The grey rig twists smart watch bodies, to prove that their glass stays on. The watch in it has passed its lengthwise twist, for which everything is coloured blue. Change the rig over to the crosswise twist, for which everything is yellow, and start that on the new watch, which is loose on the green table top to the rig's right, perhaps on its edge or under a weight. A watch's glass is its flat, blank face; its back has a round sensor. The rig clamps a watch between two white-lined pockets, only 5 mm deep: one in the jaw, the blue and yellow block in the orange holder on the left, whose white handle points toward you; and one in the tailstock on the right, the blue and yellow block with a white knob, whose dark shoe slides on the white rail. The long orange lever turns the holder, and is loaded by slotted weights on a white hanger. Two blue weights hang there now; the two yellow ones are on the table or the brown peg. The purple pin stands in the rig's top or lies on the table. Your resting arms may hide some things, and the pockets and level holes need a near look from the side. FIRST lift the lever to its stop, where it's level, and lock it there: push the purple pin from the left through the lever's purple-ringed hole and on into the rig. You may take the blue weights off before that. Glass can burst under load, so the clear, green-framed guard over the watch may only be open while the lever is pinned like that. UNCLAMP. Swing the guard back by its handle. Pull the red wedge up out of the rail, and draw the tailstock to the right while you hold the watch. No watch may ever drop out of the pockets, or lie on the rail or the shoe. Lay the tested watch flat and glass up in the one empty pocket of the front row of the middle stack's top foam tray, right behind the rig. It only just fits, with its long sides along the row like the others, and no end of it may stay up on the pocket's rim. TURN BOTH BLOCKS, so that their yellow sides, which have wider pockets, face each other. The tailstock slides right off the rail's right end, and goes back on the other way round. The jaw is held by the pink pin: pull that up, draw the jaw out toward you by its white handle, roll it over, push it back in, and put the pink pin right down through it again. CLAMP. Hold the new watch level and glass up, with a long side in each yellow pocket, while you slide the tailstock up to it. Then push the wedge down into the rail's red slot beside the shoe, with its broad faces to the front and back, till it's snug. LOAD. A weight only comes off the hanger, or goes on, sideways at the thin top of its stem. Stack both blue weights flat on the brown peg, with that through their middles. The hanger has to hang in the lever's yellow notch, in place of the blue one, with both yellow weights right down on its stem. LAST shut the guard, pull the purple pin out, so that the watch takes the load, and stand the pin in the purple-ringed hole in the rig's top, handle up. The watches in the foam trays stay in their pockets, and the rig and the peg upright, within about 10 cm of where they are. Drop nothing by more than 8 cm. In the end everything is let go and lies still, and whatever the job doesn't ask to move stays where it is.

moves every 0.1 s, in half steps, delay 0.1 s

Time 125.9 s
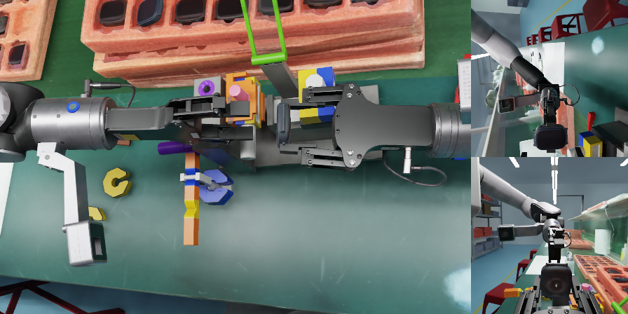C566 R473618290403474504504502600041e568585235 L465615292597526500474597500066e334571260

R500496502
hold
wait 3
L520504500
L538506500
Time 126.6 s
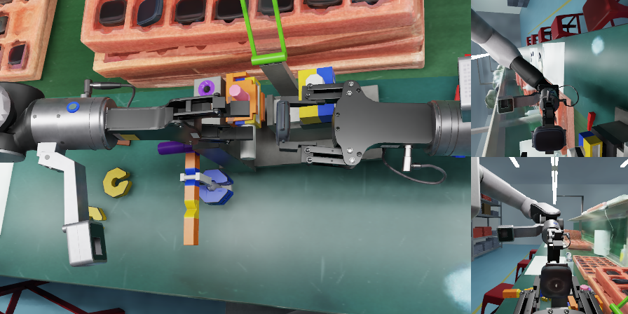C566 R473617291404474504504501600041e568585235 L466615292597526500474597500066e335571261

L542506493
L536508494
L520504496500500502464
L508502497500500502464
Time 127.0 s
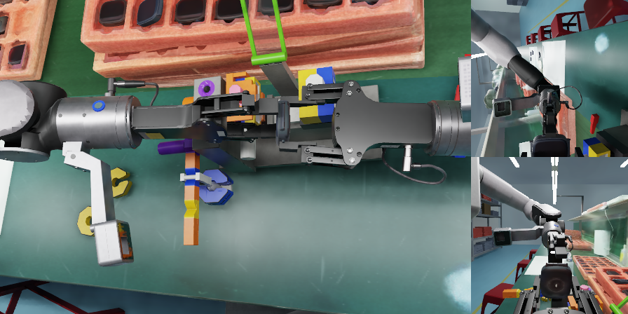C566 R473617291403474504504501600041e568585235 L473617292596526501474596500054e338574265

L504498496500500500477
L502500496500500500479
L502500496500502500479
L502500496500502500479
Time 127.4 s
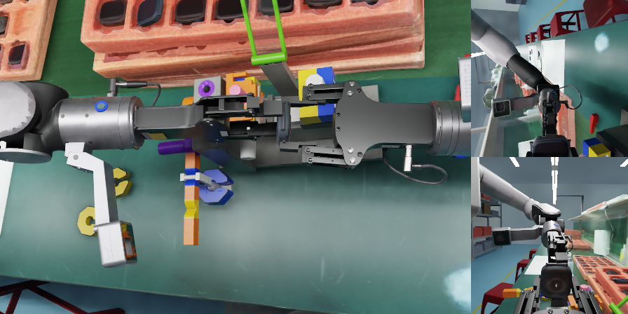C566 R473617291403474504504501600041e568585235 L473616292596527501473596500052e338574265

L502500496
L502500496
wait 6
R500500502500500502514
R500500502500500502506
hold
R502504500
R502504500
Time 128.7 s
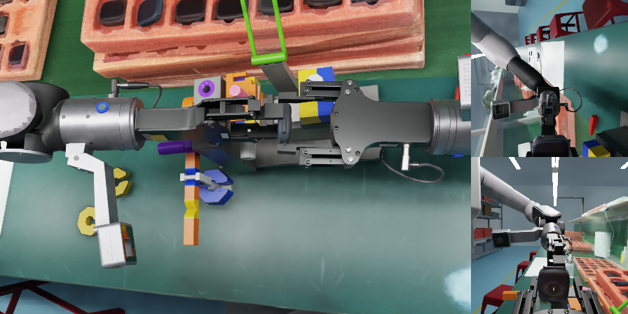C566 R473617291404473504504501600047e568585235 L473617292596527500473596501052e338574265

R502504500
R522508499498500498508
R542514497498500498508
R547516507501500490506
R542514513500500482500
R535506538501498460500
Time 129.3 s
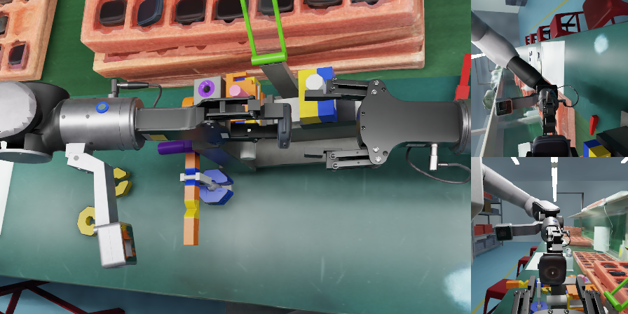C566 R482621293401485504503502600055e570580234 L473617291596527500473596501052e338574266

R527504559501498437500
R521500560505498435479 L499500508509512509490
R516506549505496441479 L497500512518522518490
R508522535504496447486 L496498533538542532490
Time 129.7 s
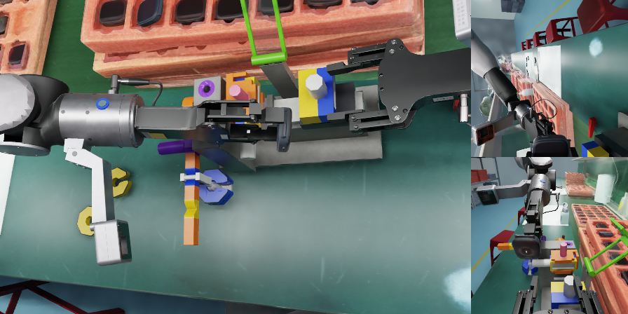C566 R486625302404527502503502600036e572573234 L473617292594533494468594508052e342571270

R503532528502496449500 L493500541550560547490
R480532516500496468500e494510517 L494492557556564550490
R457524509503496488500e490522519 L496492555558566550490e600442585
R455524495 L499504546558566550490e611444576
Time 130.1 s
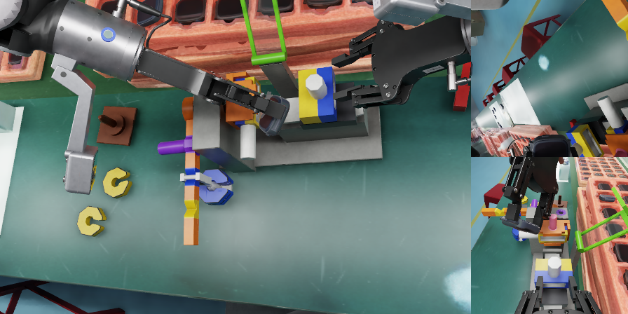C566 R484632307413550502502500600034e572571236 L469619298566571473454566560052e356561284

R463518492 L504514538556566548490
R479512492498498500479 L503526526554566550490
R489508491498498500479 L499534522554566552490e641368522
R495506493498500500487 L492534521548558549490e629392503
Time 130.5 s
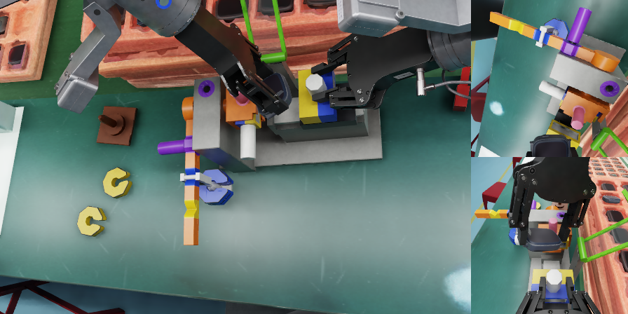C566 R480634307413550501501500600020e571574238 L470625304524596484478521595052e380546294

R497506494498500500493 L492528521543550541490
R499506494498498500493 L495540513527530525490
R499506494498498498493 L498554504514514513490
R499506494 L496554500505506506490e536488496
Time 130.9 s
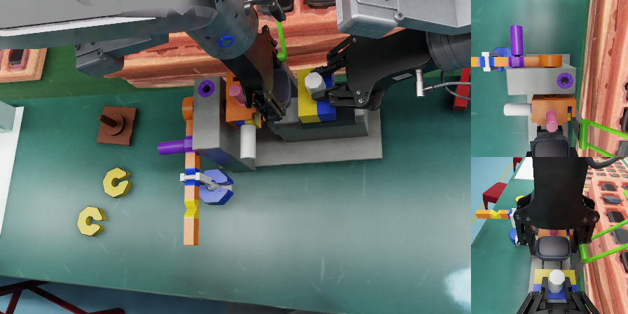C566 R480634307413550501501500600020e571574238 L469633307502600502500498600052e397535294

R500504496 L498544498e533480492
R500504496 L492520515
R500504496 L495506509
R500504496 L501500506
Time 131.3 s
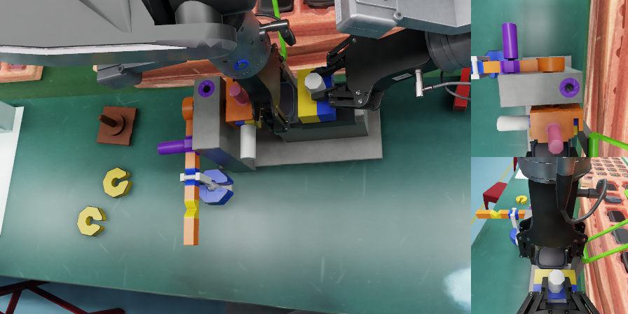C566 R480634307413550501501500600020e571574239 L468639306502600502501498600052e401534293

R500504496 L501500506
R500504496 L500500504
R500504496 L500500504
R500504498
R500504498
R500504498
R500504498
R500504498
R494502499 L490500503
R486500498 L482502502502498498490
R482500498 L484502502
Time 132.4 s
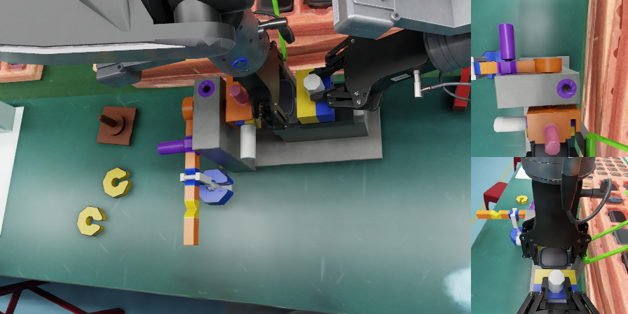C566 R478634306414550501501500600020e571574239 L466639307502600504500496600052e401533293

R482498498 L494502497e507474491
R488500497 Le513474490
R494500497 L494498503
R498500498
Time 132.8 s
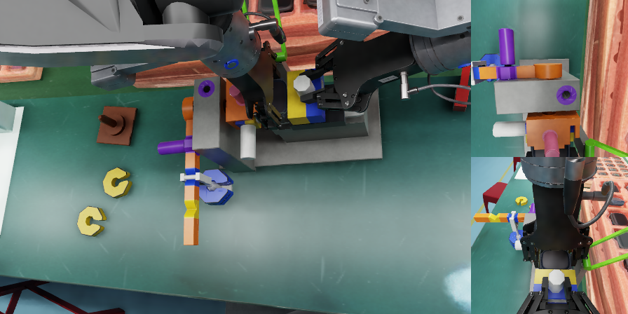C566 R476634306414550501501500600020e570574240 L466639307503600504500496600052e400531292

hold
L500500496
hold
L498500498
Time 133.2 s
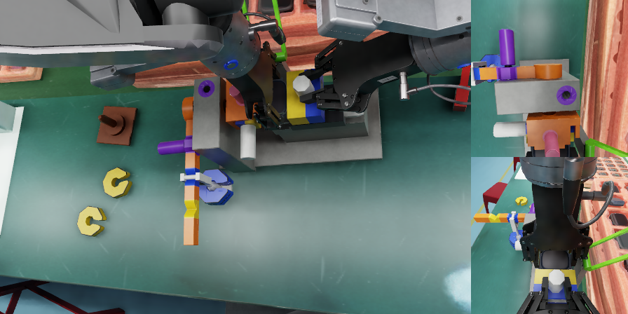C566 R476634306414550501501500600020e570574240 L466639307503600503500497600052e400531292

L496502500
L492502501
L492502501e501484494
L492502501e503482494
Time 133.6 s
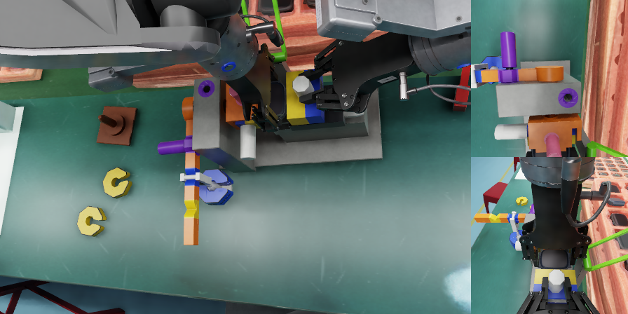C566 R476634306414550500501500600020e570574240 L465639307503600503500497600052e400530292

L492502503
L494504501
L496504500
L494504501
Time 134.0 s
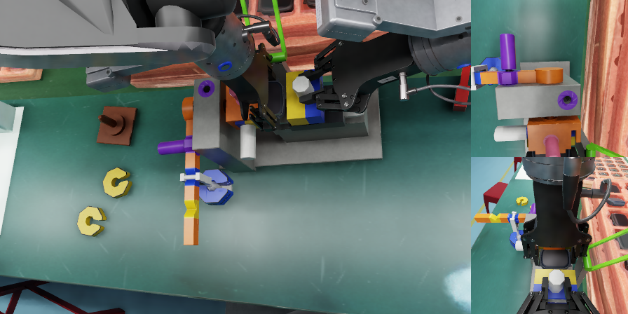C566 R476634306414550500501500600020e570574240 L465639307503600503500497600052e400528292

L494504501
L492504501
L492504501
L492502501
L492502501
L492502501
L492502501
L492502501
L494502501
L500500500500500500490
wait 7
R500498500
R496498500
R490498499 L498500500498500498490
R488498499
R488498499
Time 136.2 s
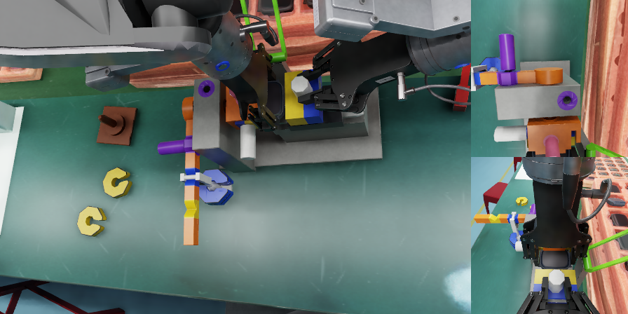C566 R475634306414550500501501600020e570574240 L465639307504600503501497600052e400528292

R490498499 L498500500
R490498499
R492498499
R492498499 L498498500498500498490
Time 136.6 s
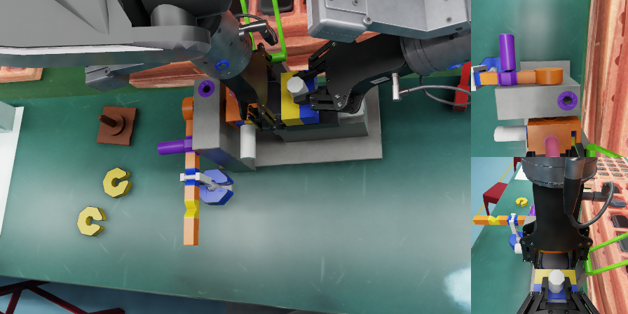C566 R474634306414551500501501600020e570575240 L465639307504600503501497600052e399528292

R490498499
R490498499
R490498499
R488498499 L498498500500500498490
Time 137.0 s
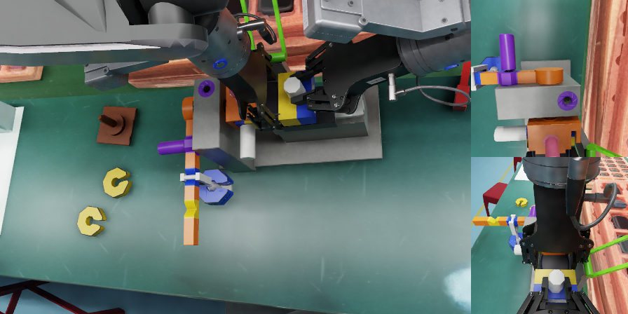C566 R473634306414551500501501600020e570575241 L465639307505600502501498600052e399528292

R490498499
R490498499
R490498499
R492498499 L500498500
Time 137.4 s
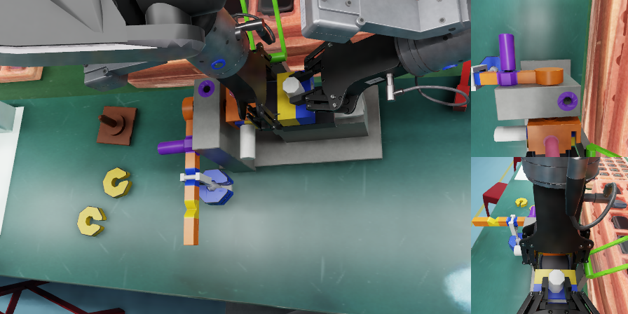C566 R473634306414551500501501600020e570575241 L465639307506600502501498600052e398528292

R494498499
R500500500 L500500500
hold
L502500500
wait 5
R500500500500500500514 L502500500500500500514
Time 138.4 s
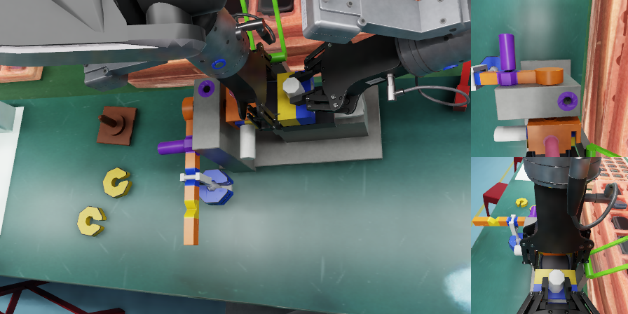C566 R473634306414550500501500600020e570575241 L465639307506600502500498600052e399528292

R500500500500500500506 L502500500500500500505
hold
hold
hold
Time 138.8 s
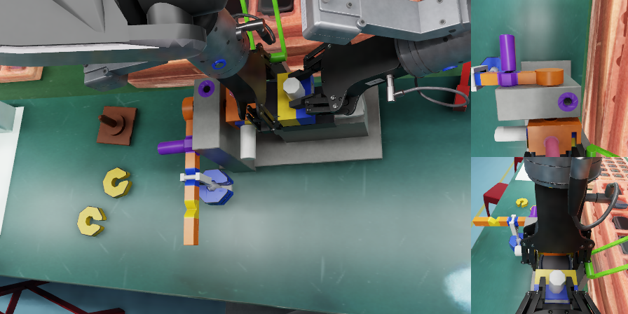C566 R473634306414550500501501600026e570574240 L464639307505600502500498600057e399528292

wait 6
R518488502500500498509 L500486500
R536478502500500498509 L500474498
R547484505507494493507 L498444498
R549496506515486486500 L496420496
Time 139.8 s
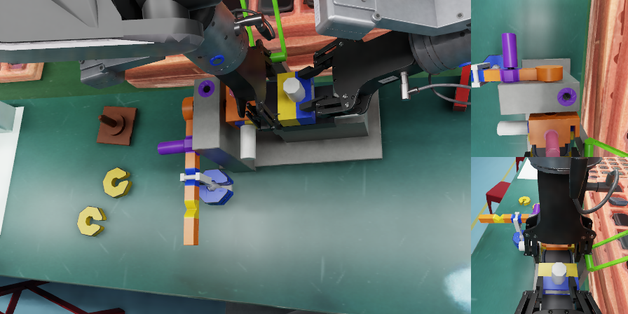C566 R480633305416554497496499600035e570572240 L465631306506600501500499600057e396524289

R557522510527470469500 L475432507502502496500
R566542511539454453500 L451454512501502494500e448452472
R568550510544446447500 L413480534499502492500e423468475
R571558504542444445500 L390492559501504492500
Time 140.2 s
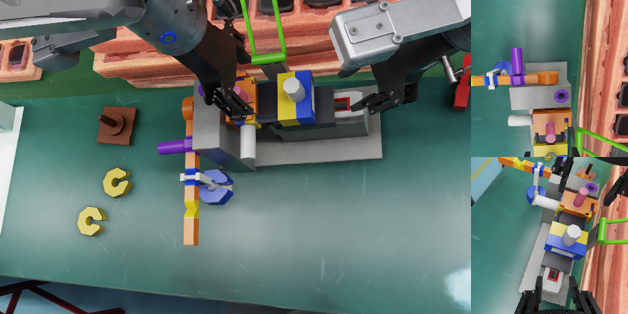C566 R494641306439579492464481591035e570570242 L457623309510599501504499600057e388518286

R570558500542442445500 L392500581499500490460
R570560498542440445500 L408502595499502488460e423532497
R568560496540440445500 L420520610499500488463e441556513
R568560494540442445500 L432540606496500486482
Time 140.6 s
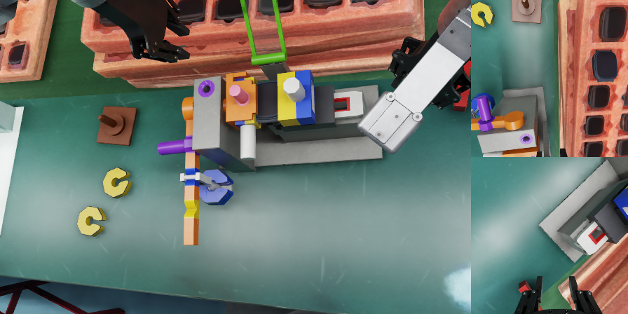C566 R511654308480598504421482559035e570569243 L438624328519598500508499600012e374522285

R553552490533452454500 L443556597497500490494
R542548481524460463500 L446562591499500492500e489582529
R528536485515472476500 L463548563499500494500e486574522
R516526484506484485500 L478532539497498492500
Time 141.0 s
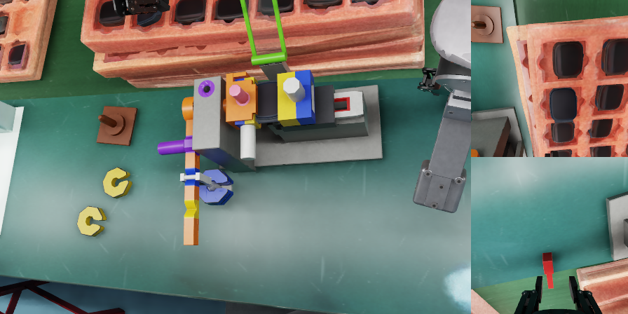C566 R521662309505597524405497530035e571569241 L428635345525597499509499600002e371534289

R507514489503492494500 L492514517
R499510490 L494506505
R499506492
R497506492
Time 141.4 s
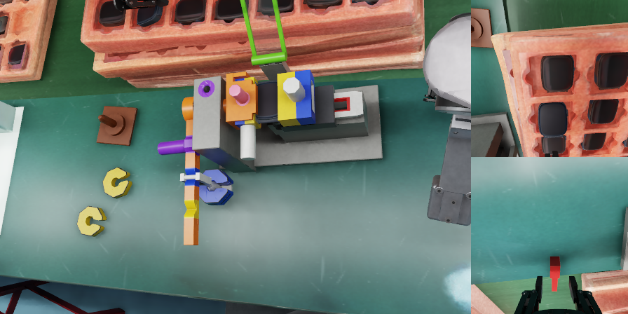C566 R522664308507596526404499527035e571570240 L427636348527596498509499600002e370538290

R497504492
R499504492
R500504496
hold
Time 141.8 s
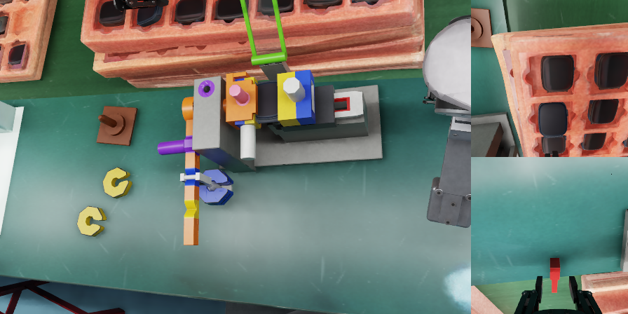C566 R522664307507596526404500527035e571570240 L427636348527596498509499600002e370538290

hold
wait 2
R503522510
R506544517498496500500
R506550515
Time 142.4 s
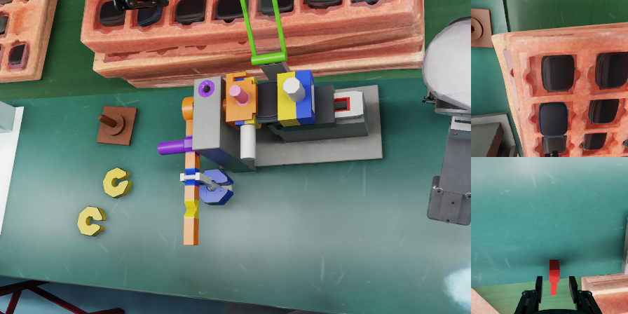C566 R522668309506596526403499525035e570571241 L427636348527596498509499600002e370538290

R506546513
R503526506500500500464
R502510500500500500464
R502500502500500500477
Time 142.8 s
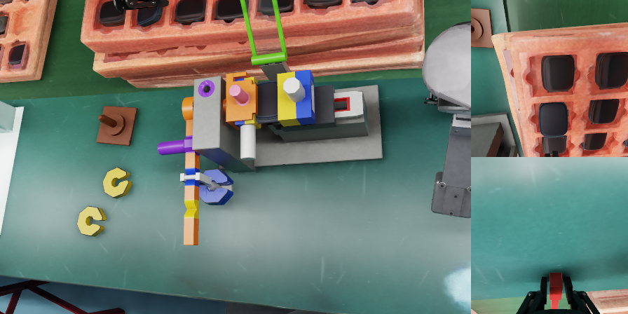C566 R523674311506597525403499525016e569573243 L427636348527596498509499600002e370538290

R502500500500500500485
R502500500500500500485
R502500500500500500485
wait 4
R502478500
R500456500
R501438506497506508490
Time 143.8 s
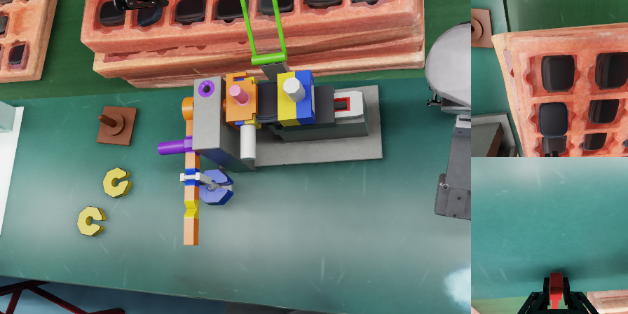C566 R524672309507597523403501525016e570572242 L427636348527596498509499600002e370538290

R501430512492512517490
R510418513478526535490
R511410511465538550490
R502406520464546554490
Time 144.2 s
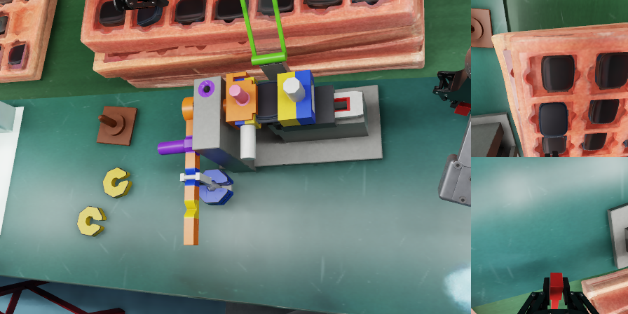C566 R523658306483599503411483543016e572567240 L427636348527596498509499600002e370538290

R478410517462546555490
R464430516467538548490
R458448517472532539490
R463466510479522529490
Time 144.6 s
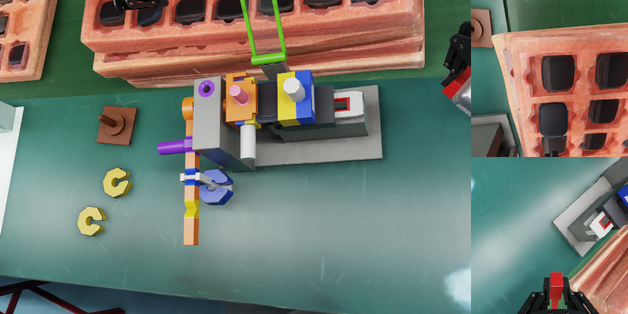C566 R515643306445583487439471574016e571566241 L427636348527596498509499600002e370538290

R473480507486516522490
R476484503488514517490
R480486502487512514490
R470482501484514520490e495492513
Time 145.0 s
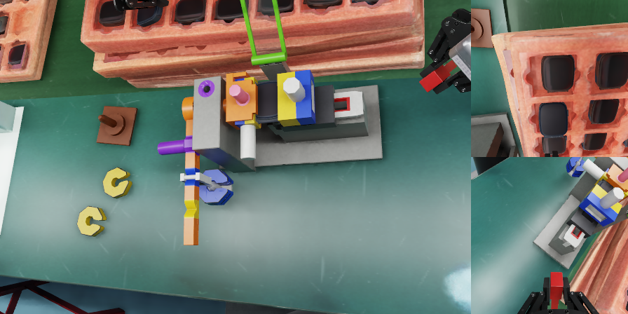C566 R511640307435574486449472581016e571567243 L427636348527596498509499600002e370538290

R462478500481518526490e495492513
R472484501484514520490
R478488502490510515490
R478490499488510515490
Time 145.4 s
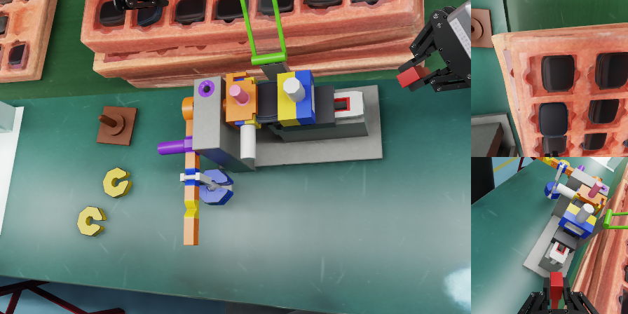C566 R504636307422561486463474589016e570566244 L427636348527596498509499600002e370538290

R475490497486512516490
R473492497486512516490
R473490497486512518490
R475492497486512516490e499496506
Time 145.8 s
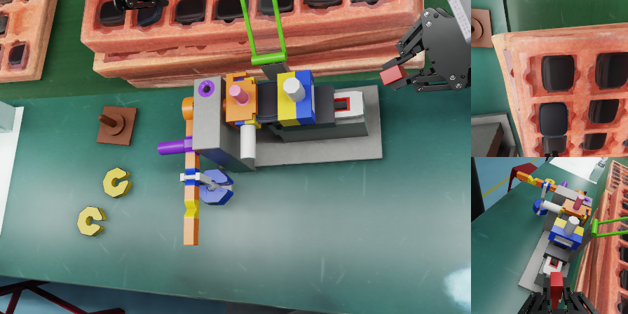C566 R499633307414549488474479594016e570568244 L427636348527596498509499600002e370538290

R478494499487510514490e499494506
R464482500483516524490
R446472502474526537490
R449486492472522533490
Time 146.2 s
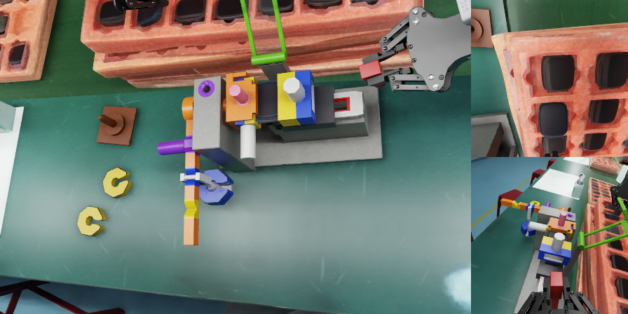C566 R492629308405531495492489599016e570569244 L427636348527596498509499600002e370538290

R454492489475518529490
R465506492486510518490
R475522491493502507490
R486514498
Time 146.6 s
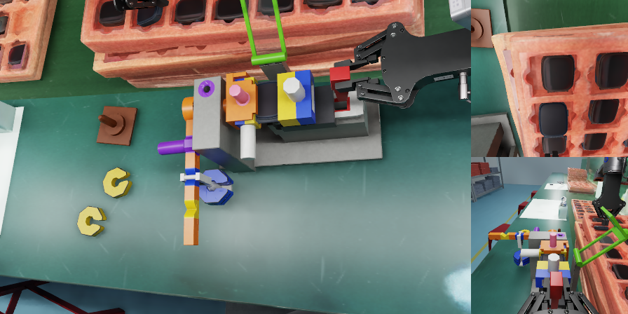C566 R485630306402518501501500600016e569572244 L427636348527596498509499600002e370538290

R494504501
hold
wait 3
R502512500502500498490
R504524500
